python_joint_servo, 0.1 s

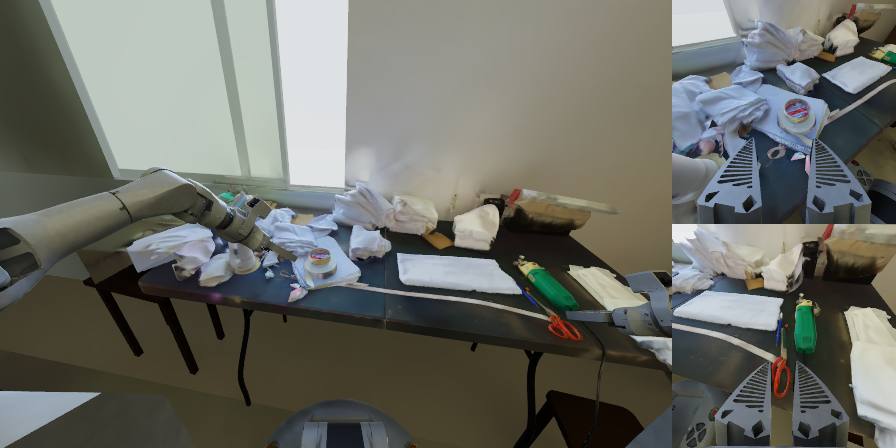R joints -101 -49 38 -88 16 -48 48, 239 -639 69, 70 5 -71, 7 -100 0, 40. L joints 26 58 57 -91 -57 51 -23, 436 197 135, 50 -44 -74, -66 -75 0, 97. Base. Camera -238 25 592, 89 0 -46, 0 -100 0
right.servo_j([-1.757, -0.848, 0.671, -1.540, 0.283, -0.846, 0.840])
right.gripper.move(0.040)
left.servo_j([0.461, 1.019, 0.998, -1.581, -0.990, 0.884, -0.402])
left.gripper.move(0.097)
base.move(0.000, 0.000, 0.000)

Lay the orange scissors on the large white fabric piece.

right.servo_j([-1.752, -0.850, 0.668, -1.536, 0.283, -0.846, 0.840])
right.gripper.move(0.041)
left.servo_j([0.468, 1.047, 0.993, -1.597, -0.994, 0.878, -0.413])
left.gripper.move(0.098)
